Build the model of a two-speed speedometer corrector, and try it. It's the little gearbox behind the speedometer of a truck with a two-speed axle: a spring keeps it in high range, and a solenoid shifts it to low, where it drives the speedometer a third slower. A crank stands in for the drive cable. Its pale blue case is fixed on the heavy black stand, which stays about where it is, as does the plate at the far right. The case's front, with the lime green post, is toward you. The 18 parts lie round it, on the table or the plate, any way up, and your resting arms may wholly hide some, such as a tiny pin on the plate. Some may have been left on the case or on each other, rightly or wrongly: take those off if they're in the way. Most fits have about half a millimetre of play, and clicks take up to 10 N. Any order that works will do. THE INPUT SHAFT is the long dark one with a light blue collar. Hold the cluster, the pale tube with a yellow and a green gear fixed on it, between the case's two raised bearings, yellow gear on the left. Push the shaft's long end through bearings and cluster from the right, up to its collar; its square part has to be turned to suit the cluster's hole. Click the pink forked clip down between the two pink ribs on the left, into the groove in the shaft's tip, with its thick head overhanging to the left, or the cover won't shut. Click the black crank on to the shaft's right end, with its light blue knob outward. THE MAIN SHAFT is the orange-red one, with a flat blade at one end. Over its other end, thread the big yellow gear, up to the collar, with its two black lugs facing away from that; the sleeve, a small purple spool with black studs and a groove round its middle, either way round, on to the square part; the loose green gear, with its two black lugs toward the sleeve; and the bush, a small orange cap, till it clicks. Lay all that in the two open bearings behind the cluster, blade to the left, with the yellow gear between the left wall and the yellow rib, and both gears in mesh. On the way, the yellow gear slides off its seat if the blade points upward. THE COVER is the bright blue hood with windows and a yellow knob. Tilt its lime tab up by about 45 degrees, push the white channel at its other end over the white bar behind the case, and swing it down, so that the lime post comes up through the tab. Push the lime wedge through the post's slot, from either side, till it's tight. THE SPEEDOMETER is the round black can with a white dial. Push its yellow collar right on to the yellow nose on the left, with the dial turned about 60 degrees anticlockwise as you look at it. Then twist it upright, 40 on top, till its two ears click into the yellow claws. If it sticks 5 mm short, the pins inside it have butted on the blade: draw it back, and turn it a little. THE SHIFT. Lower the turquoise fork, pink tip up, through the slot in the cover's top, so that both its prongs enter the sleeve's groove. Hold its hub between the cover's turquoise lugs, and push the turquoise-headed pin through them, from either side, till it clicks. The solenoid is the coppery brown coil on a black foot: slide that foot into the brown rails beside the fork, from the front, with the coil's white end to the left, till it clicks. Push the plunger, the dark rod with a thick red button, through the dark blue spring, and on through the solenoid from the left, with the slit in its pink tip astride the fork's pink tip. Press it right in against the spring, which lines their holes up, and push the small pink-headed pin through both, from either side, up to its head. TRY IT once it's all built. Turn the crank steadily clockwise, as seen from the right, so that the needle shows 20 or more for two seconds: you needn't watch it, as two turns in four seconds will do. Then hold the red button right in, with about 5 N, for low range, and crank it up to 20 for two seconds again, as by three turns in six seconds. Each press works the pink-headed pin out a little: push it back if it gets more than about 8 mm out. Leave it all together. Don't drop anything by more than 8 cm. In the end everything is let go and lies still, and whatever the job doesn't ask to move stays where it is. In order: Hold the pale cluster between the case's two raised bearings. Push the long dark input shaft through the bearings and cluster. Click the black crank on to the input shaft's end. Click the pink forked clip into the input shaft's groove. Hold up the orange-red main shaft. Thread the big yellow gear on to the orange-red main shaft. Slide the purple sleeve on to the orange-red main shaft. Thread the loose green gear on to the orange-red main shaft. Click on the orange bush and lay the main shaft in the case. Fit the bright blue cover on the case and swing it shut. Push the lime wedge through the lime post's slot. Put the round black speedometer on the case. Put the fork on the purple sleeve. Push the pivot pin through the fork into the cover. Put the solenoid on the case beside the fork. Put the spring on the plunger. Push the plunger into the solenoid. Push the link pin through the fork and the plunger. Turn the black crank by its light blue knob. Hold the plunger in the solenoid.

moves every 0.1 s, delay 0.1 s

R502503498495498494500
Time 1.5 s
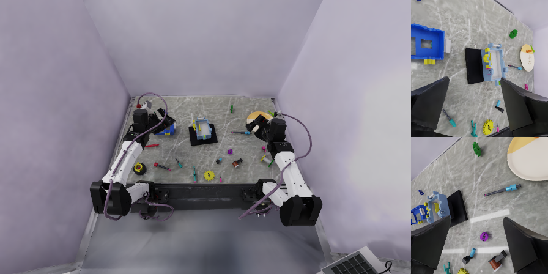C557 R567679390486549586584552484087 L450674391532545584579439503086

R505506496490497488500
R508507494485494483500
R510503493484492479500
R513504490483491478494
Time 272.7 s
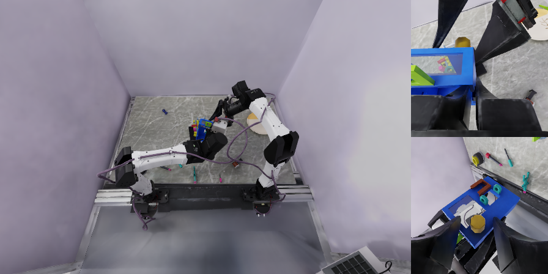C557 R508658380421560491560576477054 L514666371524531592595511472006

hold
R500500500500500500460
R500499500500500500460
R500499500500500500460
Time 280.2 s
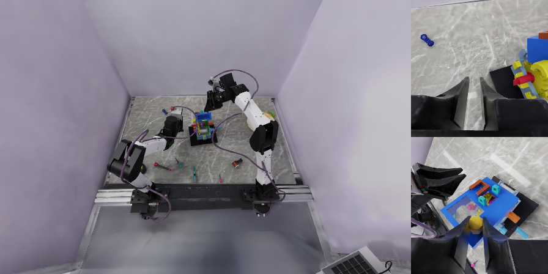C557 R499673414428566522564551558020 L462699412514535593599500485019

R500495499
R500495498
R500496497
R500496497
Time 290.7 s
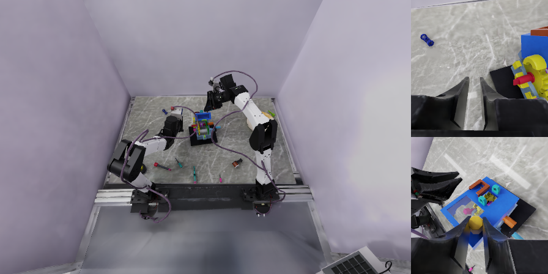C557 R498676417427564523563551558020 L462699412514535593599500485019

hold
R498499498
R497498496
R497497495501499499490
R497496494
R497496494
R497496494
R497496495
R498496495
R499496496
R499496496
R499496495
R499496496
R500497496
R501497497
R501497497
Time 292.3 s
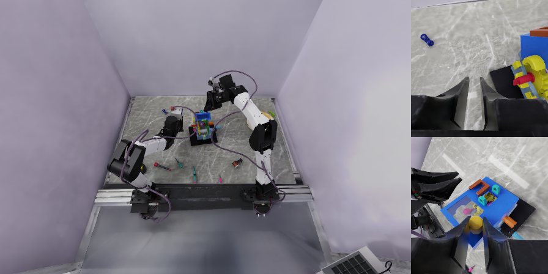C557 R498676417428565523564550558020 L462699412514535593599500485019

R501497497
R501497497
R501497498
R501497498
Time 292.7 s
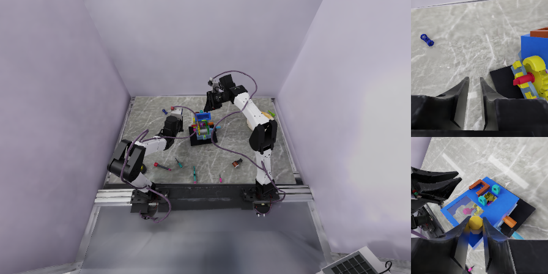C557 R498676416428565523564550559020 L462699412514535593599500485019

R501497499
R500497499
R500497498
R499497498
R500497498
R500497499
R500497499
R499498499
R499498499
R499498499
R499499500
R498500501
R498500501
R498500501
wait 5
R499500501
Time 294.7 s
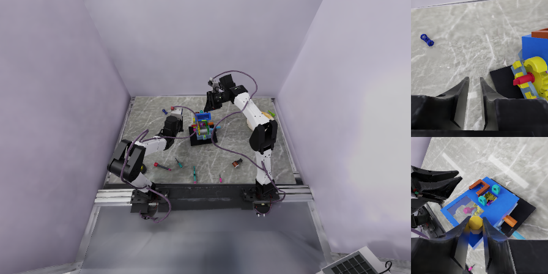C557 R498675416428565523564550559020 L462699412514535593599500485019

R499500502
R499500502
R498500502
R498501502
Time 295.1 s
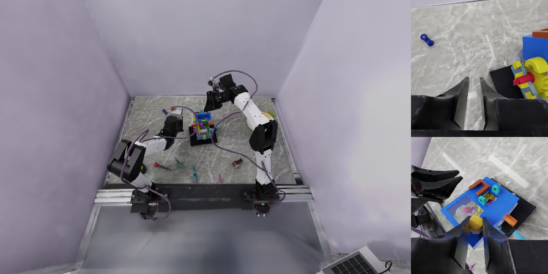C557 R498675415428566522564550558020 L462699412514535593599500485019

R498501504
R498501504
R498501504
R498501504
R499501504
R499501504
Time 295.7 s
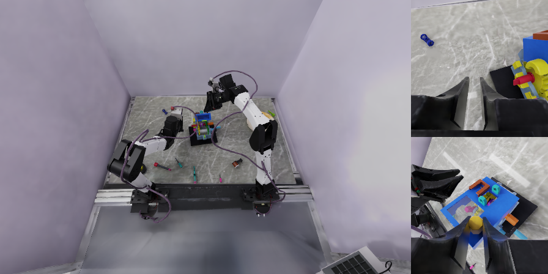C557 R498675415428565522564551558020 L462699412514535593599500485019

R499501504
R499502502
R500502502
R500503501
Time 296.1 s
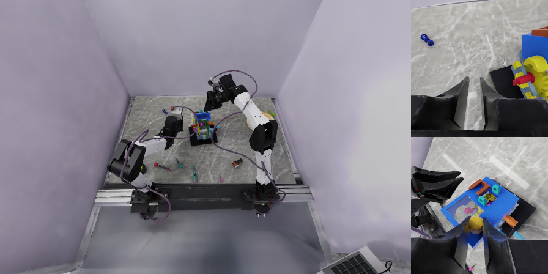C557 R498674416427565523563550559020 L462699412514535593599500485019

R500503500
R500502500
hold
hold
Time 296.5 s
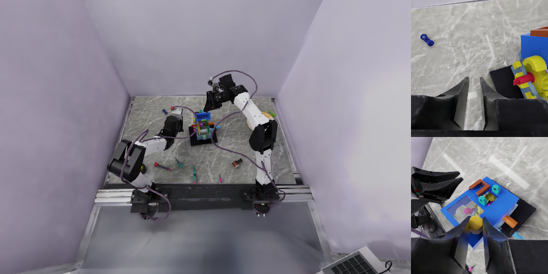C557 R498675416427565523563550559020 L462699412514535593599500485019

hold
R501501500
R502502501
R502502501
R501503502
R500504502
R500505503
R500506505
R500507506
R501507506500500500490
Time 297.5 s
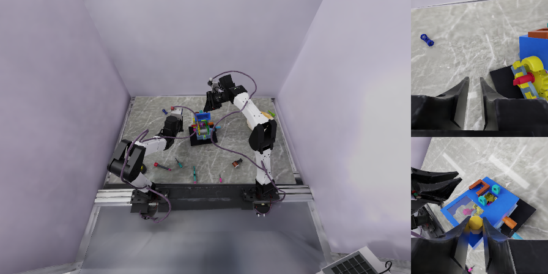C557 R497676417427565523563550559020 L462699412514535593599500485019

R501505504
R501503502
R501502501
R501502501
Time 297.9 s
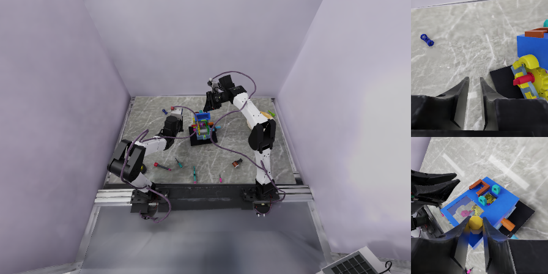C557 R497677418427565523563550559020 L462699412514535593599500485019

R501502501
R501502501
R501502501
R501502501
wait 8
R501503493506500500490
R501504487512500501490
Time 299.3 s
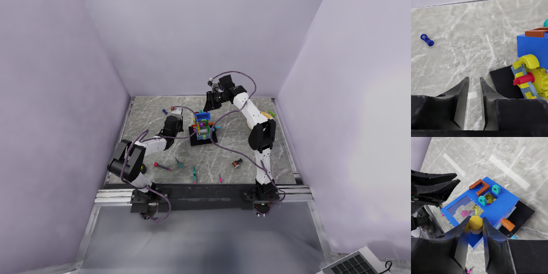C557 R497677418427564523563551559020 L462699412514535593599500485019

R502507481518501502490
R503508480522502502490
R503510480523503501490
R502511480523503501490
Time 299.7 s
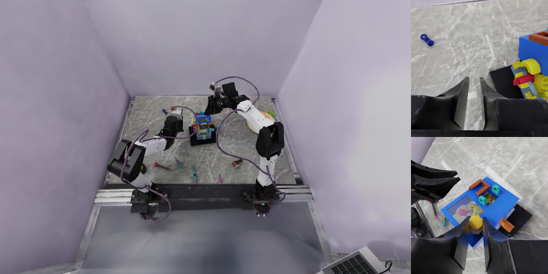C557 R499679412424555534560541569020 L462699412514535593599500485019

R503513481523504501490
R503514481523504502490
R503515483522504502490
R503514486520504502490
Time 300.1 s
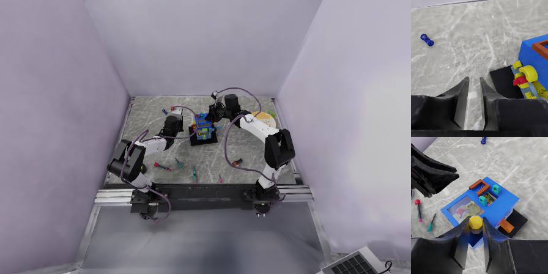C557 R500683406422543546559526577020 L462699412514535593599500485019

R502510490514504502490
R502509492512504501490
R502508493510503501490
R502508494509503501490
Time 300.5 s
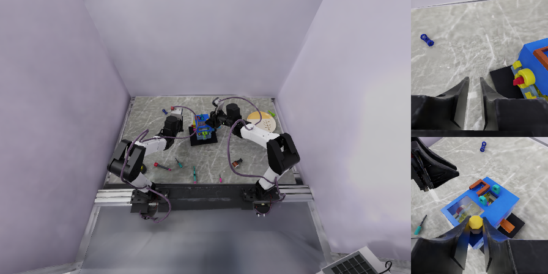C557 R500686403421535551558517579020 L462699412514535593599500485019

R502504493509503501490
R502501493510503501490
R501503494508503501490
R501504496505503501490
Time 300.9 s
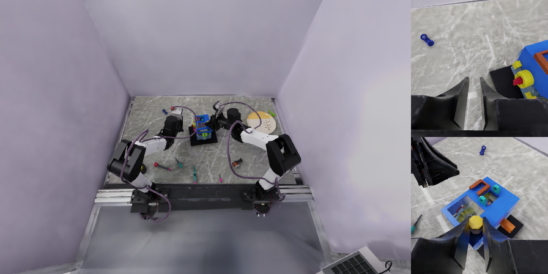C557 R500688402421530553558511581020 L462699412514535593599500485019

R501502497503503501490
R501502498502503500490
R501501498502503500490
R501501498501503500490
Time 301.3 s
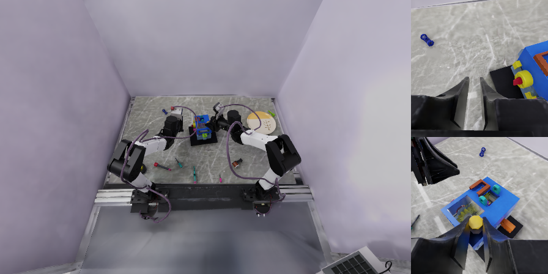C557 R500688402421528554558510581020 L462699412514535593599500485019

R501501498501503500490
R501501498501503500490
R501501498501503500490
R501501498501503500490
R501501498501503500490
R502501498502502500490
R502501499502502501490
R502502499503502501490
R502503499503502501490
R502503498504502501490
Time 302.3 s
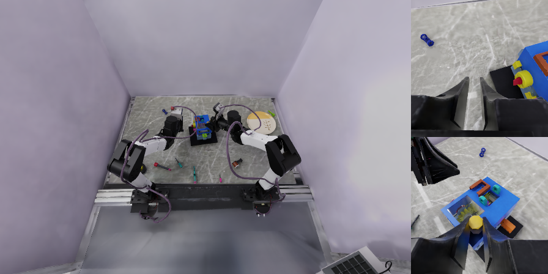C557 R500688401420527554558509581020 L462699412514535593599500485019

R501504498504502501490
R501506497506502501490
R501507496507502501490
R501507496507503501490
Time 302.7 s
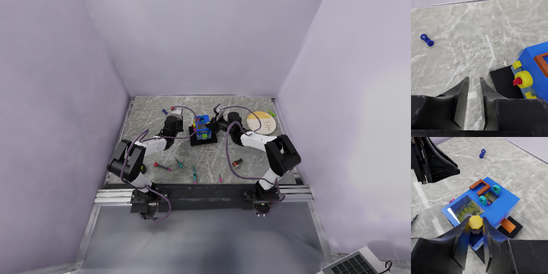C557 R501689401420524555558506581020 L462699412514535593599500485019

R501508496508503501490
R502509496508503501490
R501509496507503501490
R501507497505503501490
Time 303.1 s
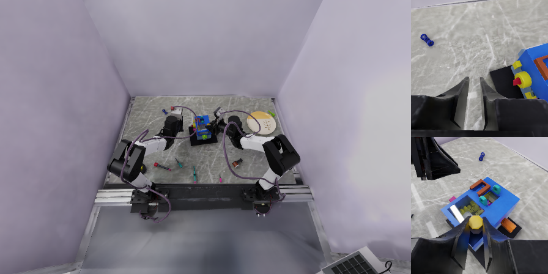C557 R501691399420520556557502582020 L462699412514535593599500485019

R501504498502502501490
R501503499
R501503499
R501503499
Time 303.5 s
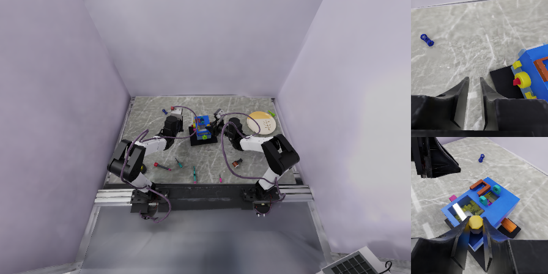C557 R501692399419518556557500582020 L462699412514535593599500485019

R501503500
R501503500500503500490
R501503500500503500490
R500499498501502501490
R498495495502500502490
R498495495502500502517
R499495496502501502517
R499495496502501502516
R499498496
R500499496
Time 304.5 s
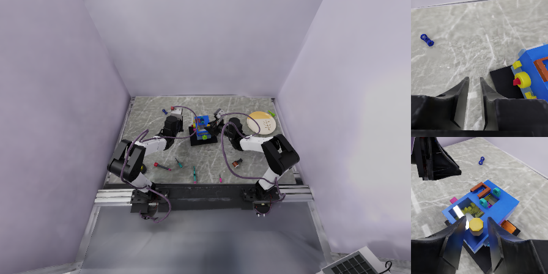C557 R500690399419516556557499582036 L462699412514535593599500485019

R500500495
R501501496
R510491493
R517477490
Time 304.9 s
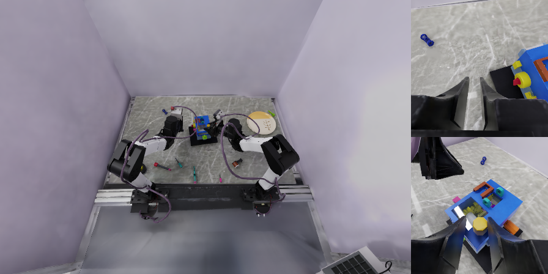C557 R500692398419517556556499583036 L462699412514535593599500485019

R527467489498506501500
R533463490496509501500
R539477497490515500500
R543496504485521499500
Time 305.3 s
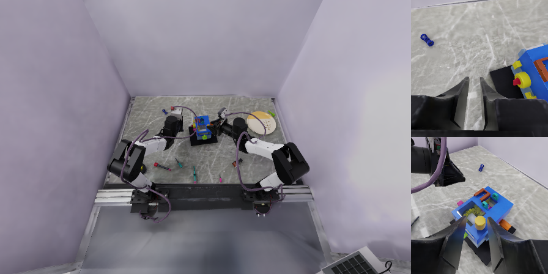C557 R506677394421512560560498580036 L462699412514535593599500485019

R547511511481525499510
R550514515480527499510
R554511518482527500508
R555507519484527500500
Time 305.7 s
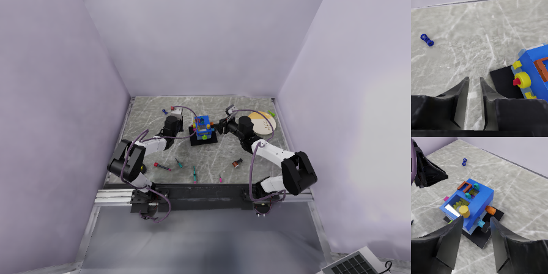C557 R519680398436523573576508564046 L462699412514535593599500485019

R542501515488521501500
R540497516490520502500
R541495517491520502500
R539493516493519502500
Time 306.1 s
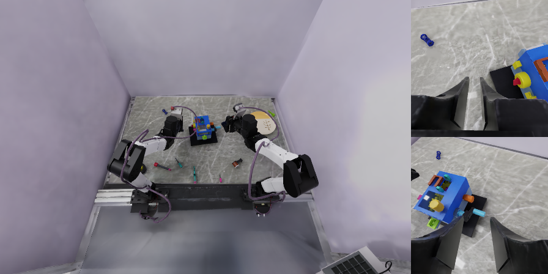C557 R530683403452533581587513547046 L462699412514535593599500485019

R542493518494520502500
R543496518494520502500
R541497518494519502500
R544498520493520502500
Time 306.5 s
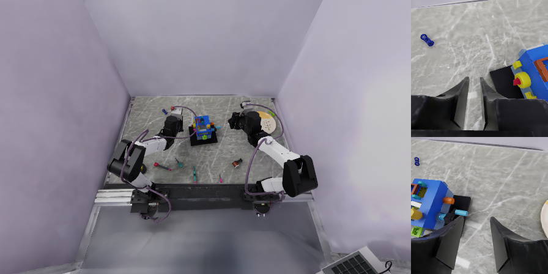C557 R542683409467536587594516529046 L462699412514535593599500485019

R544502521493520501500
R543505520492519501500
R545507521492519501500
R546508521493520501500
